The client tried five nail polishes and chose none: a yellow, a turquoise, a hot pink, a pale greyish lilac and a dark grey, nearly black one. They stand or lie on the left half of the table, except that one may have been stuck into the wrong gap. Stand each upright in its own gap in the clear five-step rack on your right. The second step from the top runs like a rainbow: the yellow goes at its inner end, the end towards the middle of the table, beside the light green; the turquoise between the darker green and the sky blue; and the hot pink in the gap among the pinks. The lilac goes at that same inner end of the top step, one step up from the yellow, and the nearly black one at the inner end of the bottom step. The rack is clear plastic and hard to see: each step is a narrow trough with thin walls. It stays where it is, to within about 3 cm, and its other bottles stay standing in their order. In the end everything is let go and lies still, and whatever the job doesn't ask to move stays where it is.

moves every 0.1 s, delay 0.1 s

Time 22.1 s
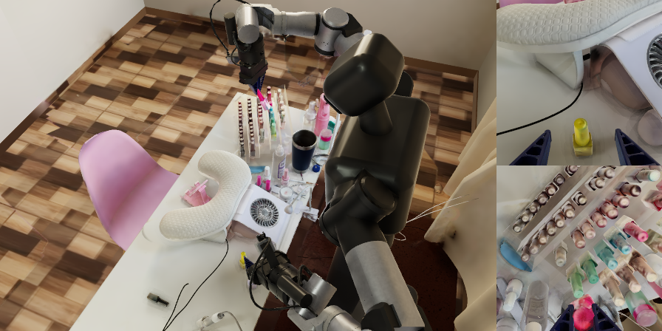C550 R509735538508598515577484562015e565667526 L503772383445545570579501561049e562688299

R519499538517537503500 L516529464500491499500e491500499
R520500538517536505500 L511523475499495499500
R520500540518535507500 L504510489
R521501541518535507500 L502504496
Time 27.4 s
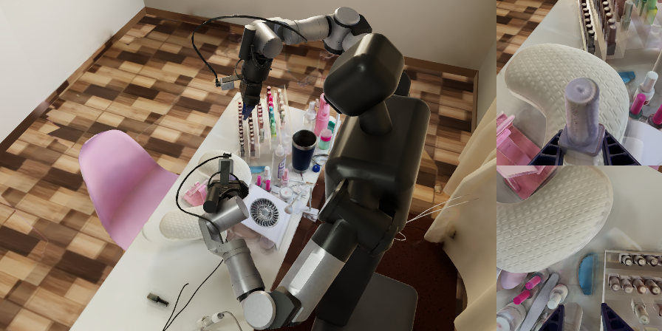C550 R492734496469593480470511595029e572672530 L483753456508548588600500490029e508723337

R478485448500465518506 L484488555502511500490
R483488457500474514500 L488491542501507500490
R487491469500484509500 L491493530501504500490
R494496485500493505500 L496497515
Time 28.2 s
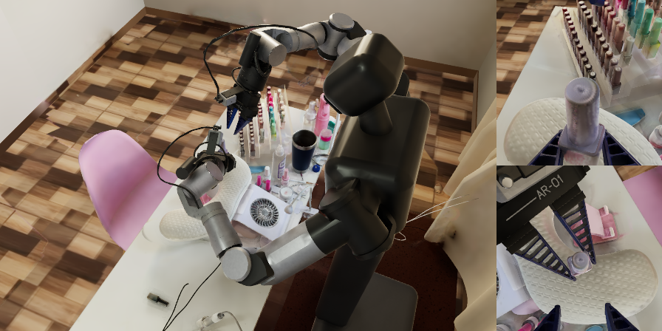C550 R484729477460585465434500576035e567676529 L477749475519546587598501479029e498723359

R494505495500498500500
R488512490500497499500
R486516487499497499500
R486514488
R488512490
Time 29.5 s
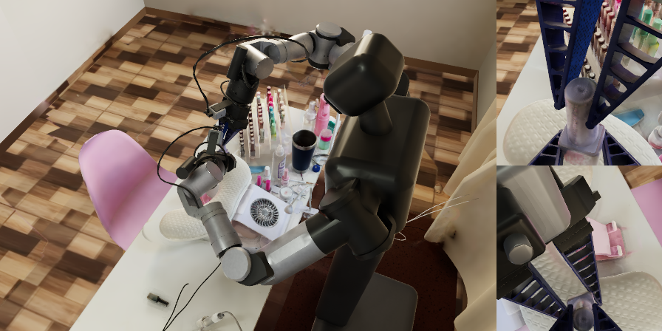C550 R477737470462585463431501572016e560680524 L478749475519546587598501478029e498723359

R500501500500500500491
R500501500500500500494
R500500500500500500494 L500500500500500500522
R500500500500500500504 L500500499500500500522
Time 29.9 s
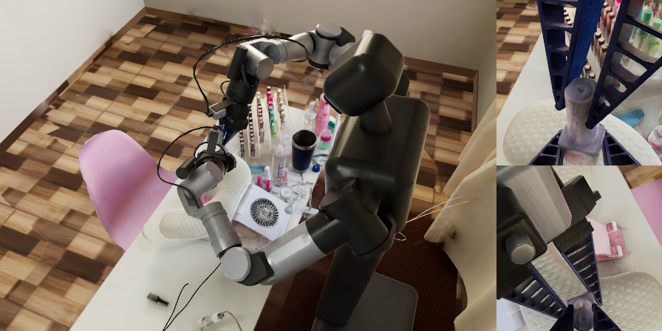C550 R477737470462585463431501572016e560680524 L478749475519546587598501478031e498723359

L500500499500500500518
hold
R504496513 L496499486
R509493526 L494497472
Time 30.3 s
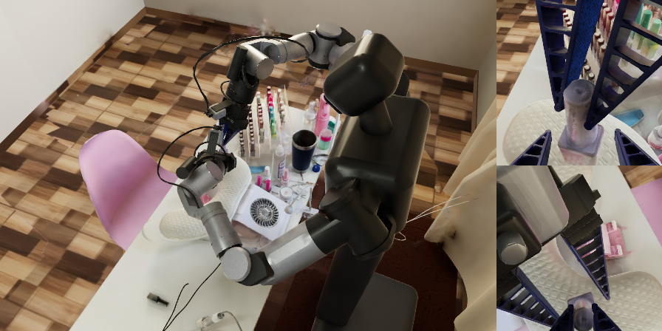C550 R477737472463585463431501572016e561679526 L478748474519545587598501478049e500722355

R525494535501516491500 L498503453499495500500
R538496535501531483500 L507509442498491500500
R540496529502536482500 L516517438498486500500
R538498525503538483500 L521519441498483500500
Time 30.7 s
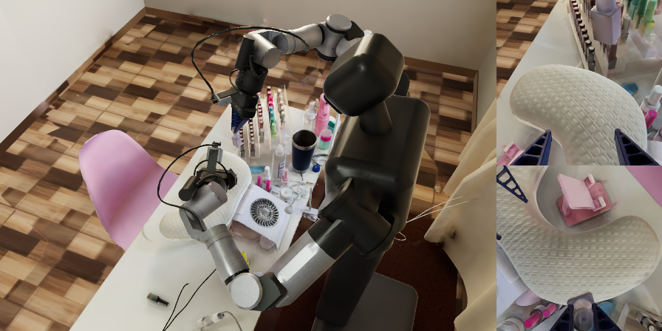C550 R490735486468592477465511593016e568674529 L478751452507547588600501491049e509721336

R535499522504538485500e506492502 L526522441498480500500
R533498522505539487500e504496501 L526521441498478500500e568492444
R531497519506540490500 L528521440499478499500e581494454
R530497520508540492500 L525520440501477500500
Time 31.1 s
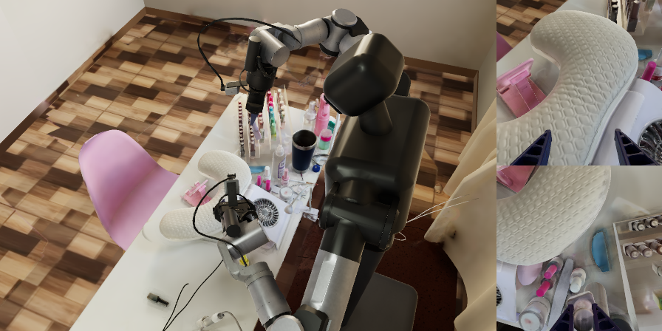C550 R505736497481598501533505594016e570670529 L488761424476549584596502526049e540718313

R530498520509540495500 L524522441501476500500
R530498521510540496500 L524524441501476499500
R532498521511540498500 L522529444502479499500
R531498521512540501500 L520536447502481500500
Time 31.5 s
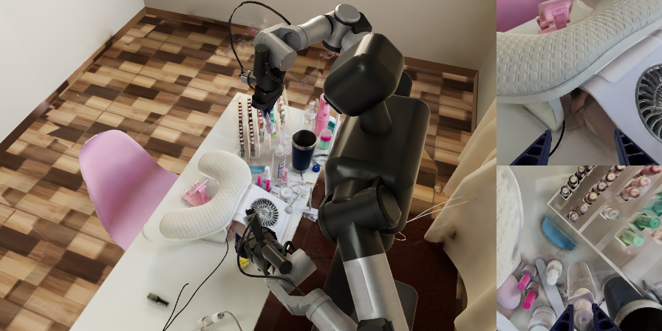C550 R517735507494597523582492556016e572667530 L496770402451546574584502555049e568712306

R533498522514540503500 L515535460501487499500
R534498523515539504500 L512528473500492499500
R534501522516535506500e508485499 L506514487500497500500
R532504522516533507500e508485499 L504507495
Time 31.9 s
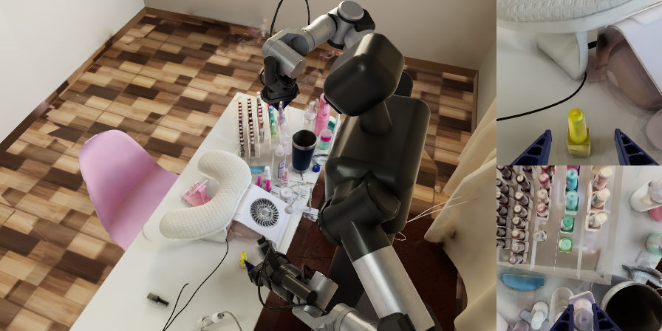C550 R529735515504591542599492507016e573665530 L500779392444545569578501563049e576707306

R521512514512524506500
R510519506509516504500
R504513500505508502500
R502504500e497497497
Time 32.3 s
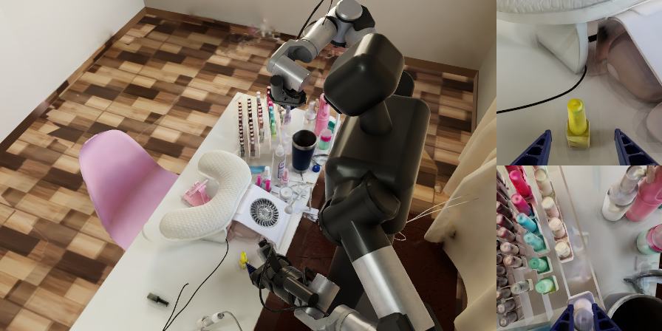C550 R535741519511585551598500479016e573663529 L500779392444546569578501563049e576706306

Re500494498
hold
hold
hold
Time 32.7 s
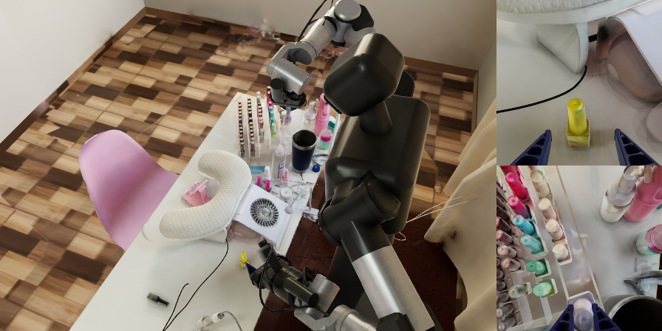C550 R535741519510585552598501479016e571664528 L500780392444546569578501563049e575709307

R500511499 L495509504
R500523499 L491519508
R502534499 L488529511
R502537499e490509497 L486534513500501500500
R503534499e490506497 L488530512
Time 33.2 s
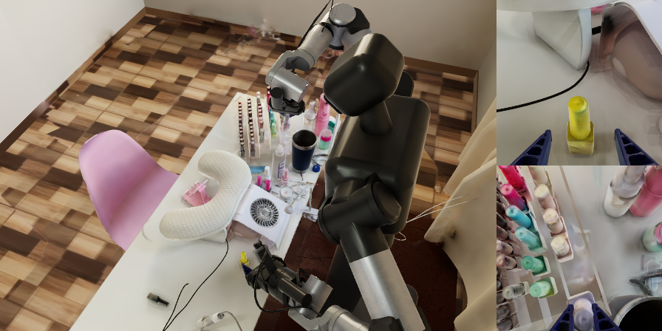C550 R535754518510585551598501479016e569667528 L495791397444545570578500562049e571717309

R501528502 L491525510
R500520501 L494522508
R502514500 L495520507
R500506501 L497511504
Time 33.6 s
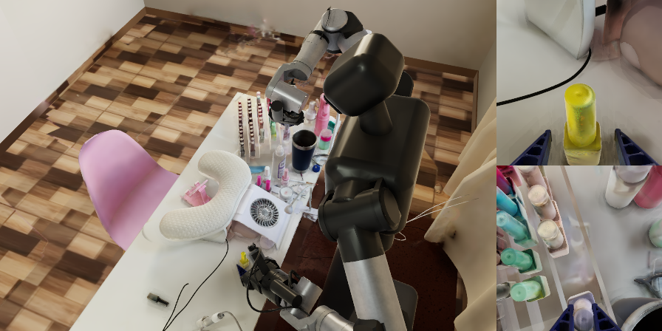C550 R535761519510585552598501479016e567669527 L493799400445545570578500562049e566723312

R501503501 L499503501
hold
hold
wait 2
R500501500500500500514 L500500500500500500460
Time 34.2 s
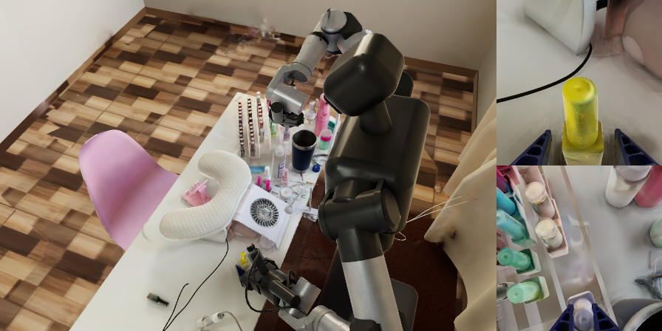C550 R535761519511585552598500479017e566670527 L492800400445545570578500562042e565725313

R500501500500500500508 L500501500500500500460
L500501500500500500464
L500501500500500500476
L500501500500500500476
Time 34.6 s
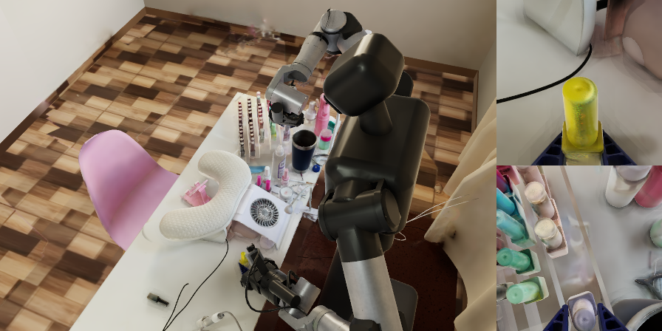C550 R535762519511585552598500479024e567669527 L492800400444545570578500562025e566724313

L500501500500500500476
R500487500 L501487500
R499474500 L501472500
R491464496496492497500 L498454505500502500490
R485463491492484494500 L497446509500505500490
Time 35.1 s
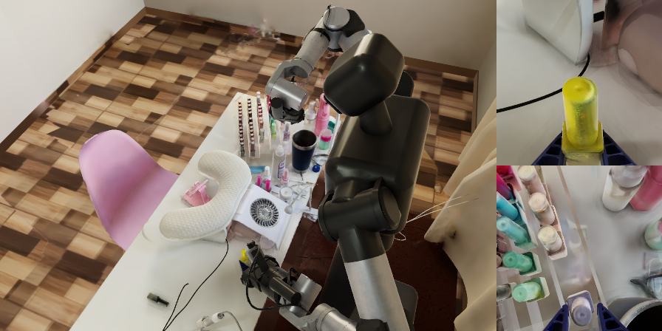C550 R534752517511587549599494488024e568665527 L493788401447547571580500560025e567721311

R476468488488476493500e508478497 L494438517500509500490
R472474484484468491500e505484497 L495436523499514500490
R471482484484465492500 L491443538499518501490
R471487484484465494500 L489453550499521501490
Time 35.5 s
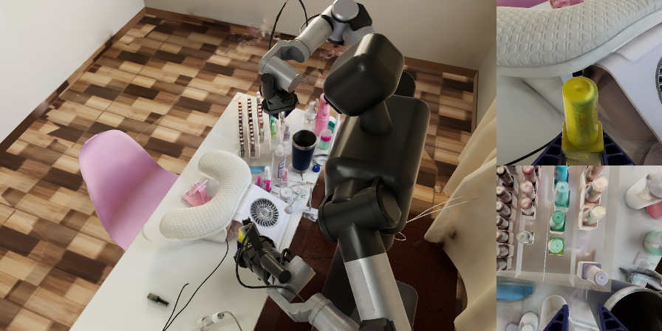C550 R523744510503595532591484538024e570660527 L491767413464550579591499542025e554718310

R473490483485464495500 L486466560500522502490
R474491483486464497500 L486477564500522502490
R475492483487463499504 L486483565500521501490
R476492484487462500500 L485483565501521501490
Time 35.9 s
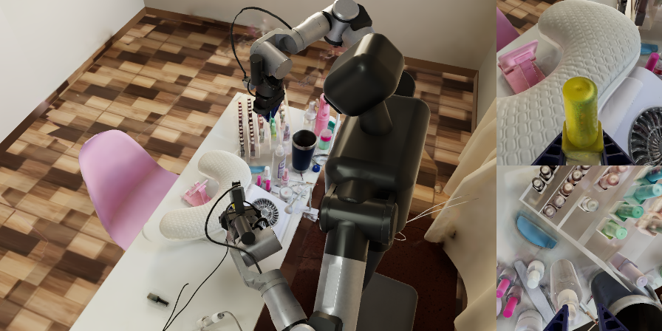C550 R513740502496599512555492583026e569662527 L486758438490550586599500511025e525721321

R477492484488462502500 L485483565502520500490
R476491485488462504500 L485483564502518500490
R476491484489462506500e497515503 L485484563503515500490
R476492484490463508500e496517503 L486485562503513500490
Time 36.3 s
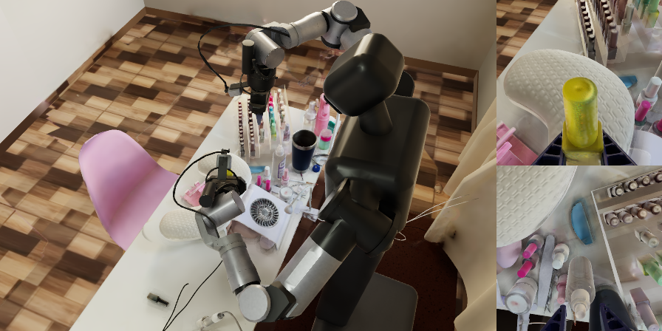C550 R505738496489599494507507600027e568664527 L481752461510547588599501489025e506723341

R476492483491462510505 L489489548502509500490
R475491483491463512505 L492490534501506500490
R474490482491464514500 L496496516
R473490482492464516500 L499497507
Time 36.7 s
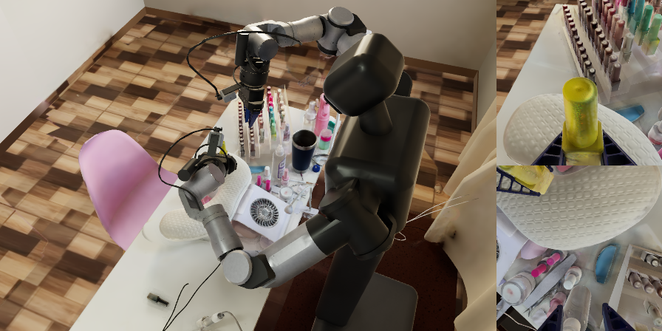C550 R495734489482595474450514585031e566670527 L477749475518546587598501479025e499723358

R471489481493466517500
R470489480494468518500e488519495 L502499502
R475490483495476515500e488517494 L502499501
R480492486497484510500 L502499501
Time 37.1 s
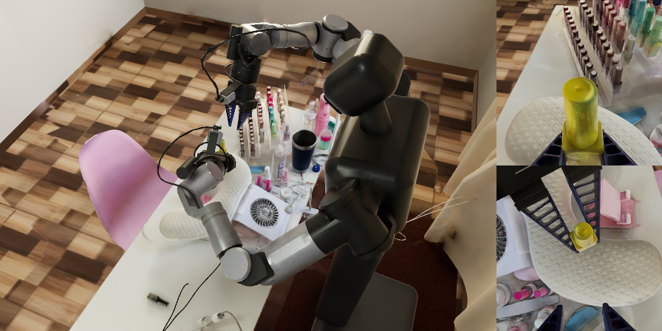C550 R484730481476586456414502550031e562676526 L477749475518546587598501479025e498723359

R489495493498493505500 L502499501
R496497498
R499498501
R500498501
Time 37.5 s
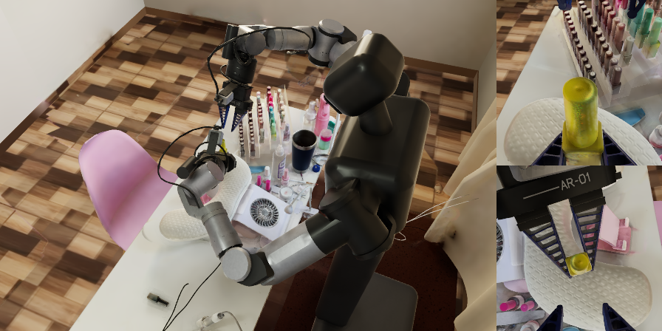C550 R482730480476585454412500547031e560677525 L478749475518546587598501479025e498723359

R500498500
R500498500
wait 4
R497506493500501501500
R494512485500502501500
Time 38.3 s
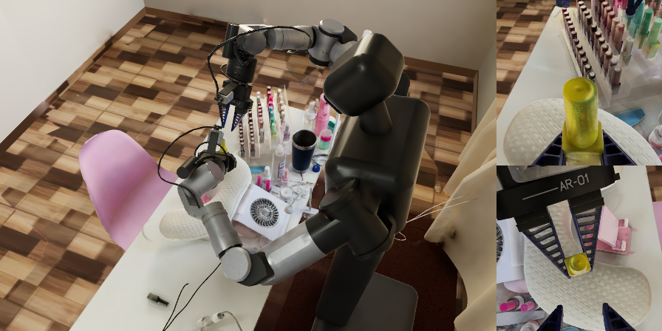C550 R481730478474585454413499549031e560678525 L478749475518546587598501479025e498723359

R495516482500502500500
R495515483
R494513486
R494511488
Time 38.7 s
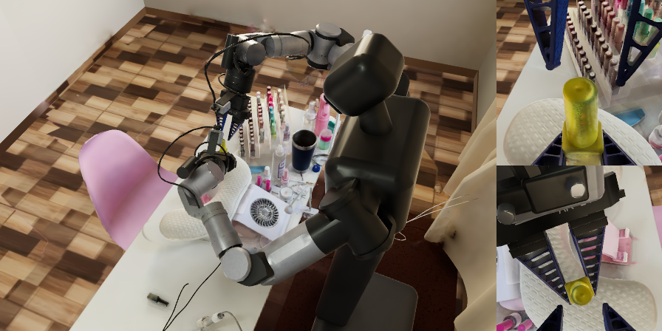C550 R479735472473584454413499549031e558680524 L478749475518546587598501479025e498723359

R496507494500501500494
R499503499500501500494
R501502500500500500487
R500502501500500500487
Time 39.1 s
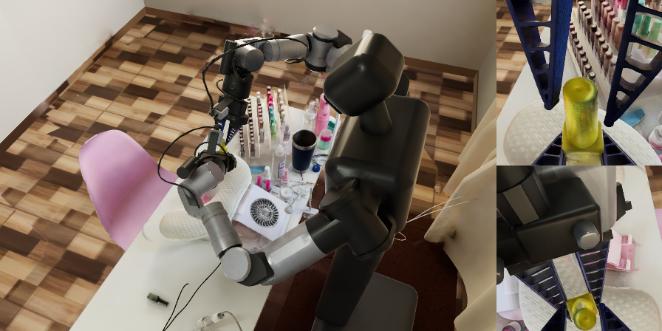C550 R478736470473584454413499550022e557681523 L478749475518546587598501479025e498723359

R500501501500500500488
R500501500500500500490
R500501500500500500491
R500501500500500500494
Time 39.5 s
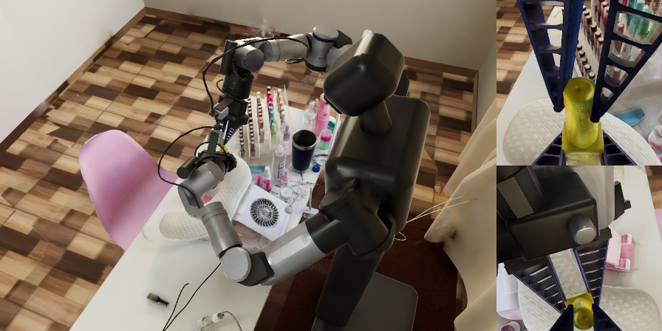C550 R478737470472584454413499550016e557681523 L478749475519546587598501479025e498723359

R500501500500500500504 L499500499500500500522
L499500499500500500522
L499500499500500500518
hold
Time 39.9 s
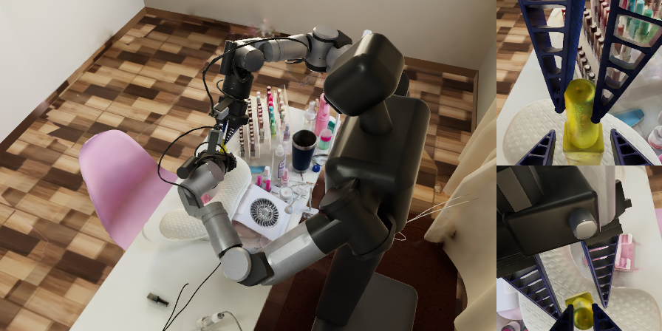C550 R478737470472584454413499550016e558681523 L478749475519546587598501479045e499723358

R505497513 L496498486
R509493526 L493496472
R520494534502516490500 L485500454496497498500
R529496534503530481500 L480505444493495496500
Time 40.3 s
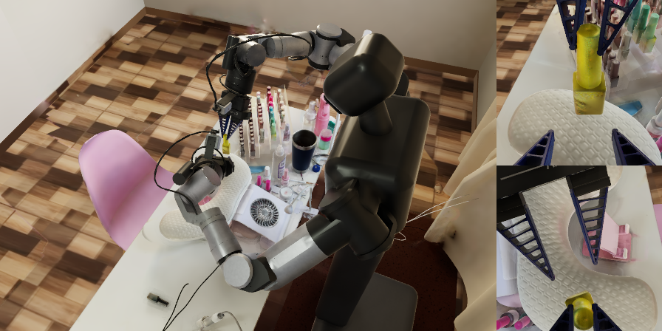C550 R484735481474587459423507563016e562678526 L473748462518548586598498481045e499720350

R532498529506535480500 L474510439488491493500
R530499525506537481500 L473514440484487491500
R528499521507537483500e505491502 L471515441481484490500
R526499522508538485500e503494501 L471516441480483490500e499482482
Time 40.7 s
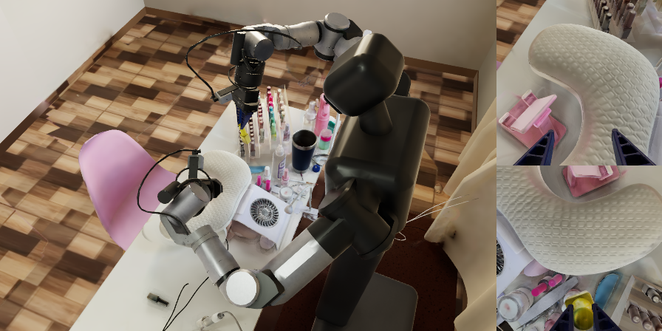C550 R494736491482596477466516593016e565673527 L464753440511563577599484499045e500714340

R524498519508539488500 L471515441480480491500e500483485
R524499520510540490500 L470514440480477491500
R524499520511540492500 L471516440479476492500
R524499520511540493500 L471516440479475493500
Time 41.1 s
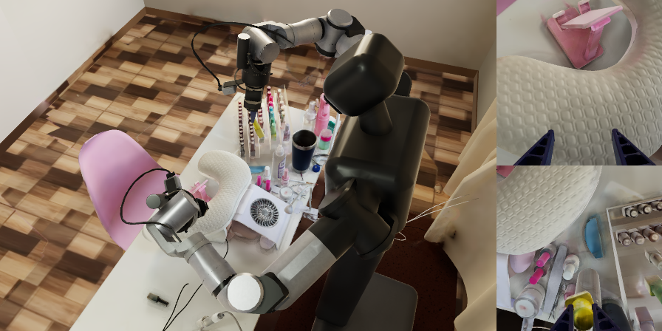C550 R505736500491600501534502594016e566669527 L450761412498584554587476542045e499705333

R524499520512540496500 L471515441481475495500
R524499520513540498500 L471514440482474497500
R525498520514540501500 L472517440483474498500
R525498521515540503500 L472519441485475499500
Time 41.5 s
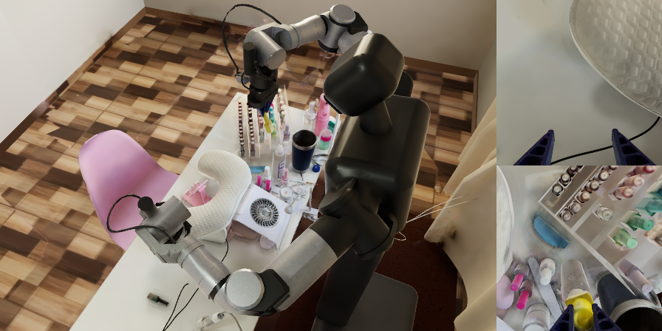C550 R514736508499598520578488562016e568666527 L440767391487594531567485573045e499701332

R525501520516538505500 L474525445487478501500e501506502
R524504519516538506500 L475529448489481502500e501511504
R519513514517536508500e496491495 L485527463493487500500
R514521512518535510500e488493491 L489520473495491500500
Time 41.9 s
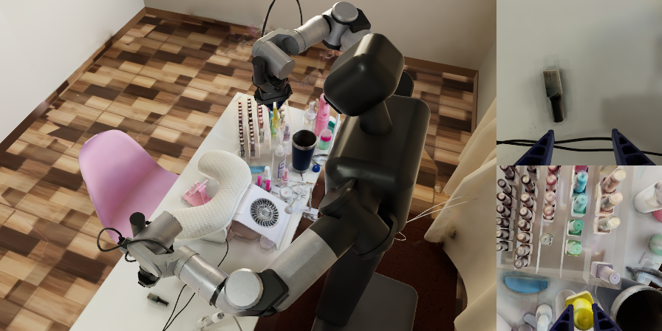C550 R524740516508590543600492498016e567665526 L430778370480597511544499590045e499703333

R508523506514525508500 L494511487498496500500
R503523502510517505500 L497503496
R500514500505508502500
R501504501e497497497 L500499502
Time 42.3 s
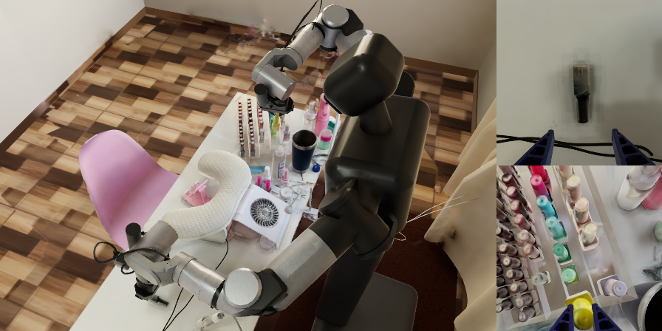C550 R525747517513585551597499477016e563664524 L429780367480598509542500591045e499704333

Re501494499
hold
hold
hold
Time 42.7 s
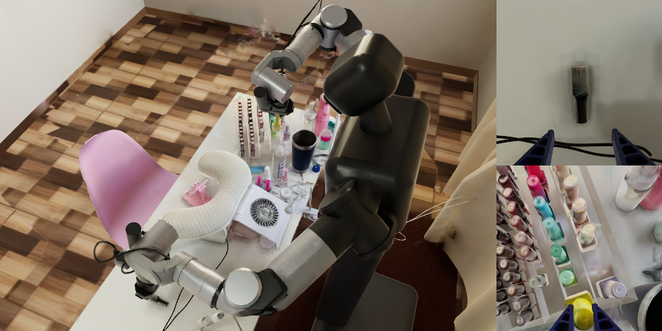C550 R525747517513585552597499477016e562665524 L429780367480598509542500591045e498705334

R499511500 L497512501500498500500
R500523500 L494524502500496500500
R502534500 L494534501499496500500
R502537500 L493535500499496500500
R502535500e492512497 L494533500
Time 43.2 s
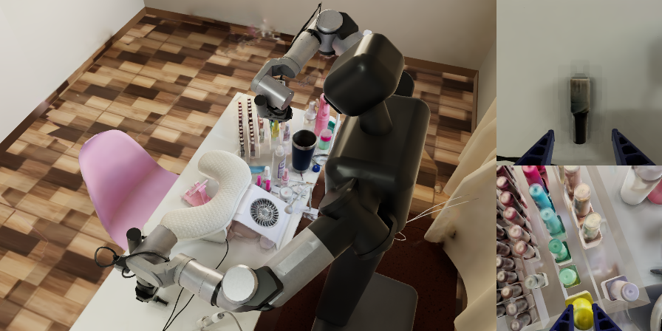C550 R525760517512585551597500477016e560670523 L426793369479597508537500593045e497709340

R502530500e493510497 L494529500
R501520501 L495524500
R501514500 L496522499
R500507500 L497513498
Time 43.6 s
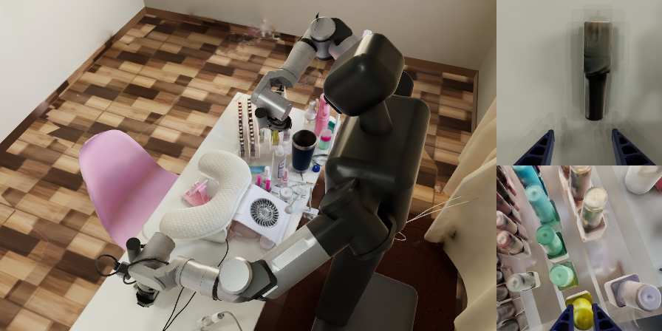C550 R525767518513585552597500477016e558673522 L424802370479598508537500593045e496713346

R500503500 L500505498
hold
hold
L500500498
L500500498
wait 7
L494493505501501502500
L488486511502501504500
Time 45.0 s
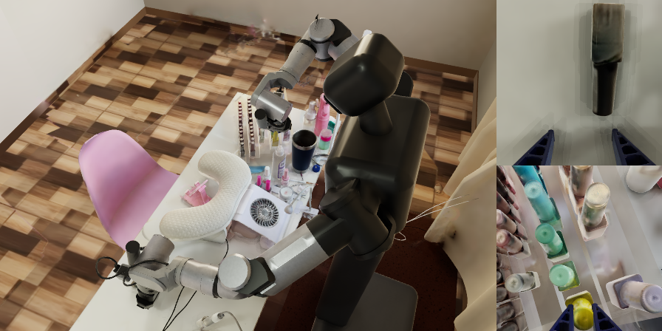C550 R525767518513585552597500477016e558673522 L424802370479597508537501593045e496714348

L479485517504501508500
L474488520505502511500
L476499517504501510500
L480508515504501508500
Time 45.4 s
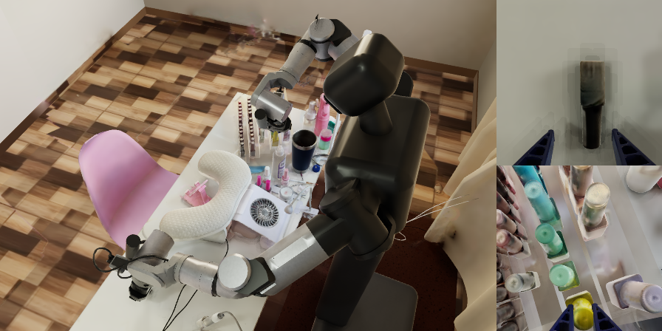C550 R525767518513585552597500477016e558673522 L414798376467593513539501592045e495714349

L483511512503501505500
L484510509502500504500
L491506507
L497501503
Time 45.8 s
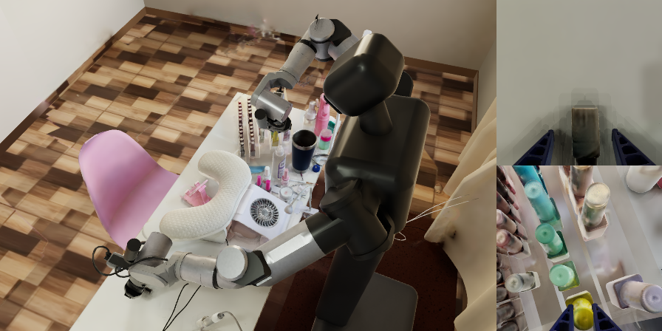C550 R525767518513585552597500477016e558673522 L409803379462591516540501592045e495715355

L498499502
L499499503
L499499504
L499499503
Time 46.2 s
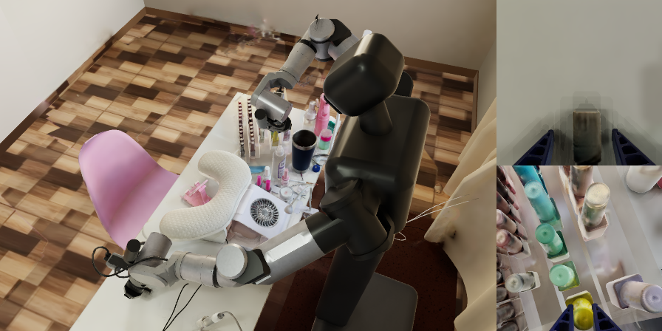C550 R525767518513585552597500477016e558673522 L409802379461591516540501592045e495715356

hold
L499499502
hold
hold
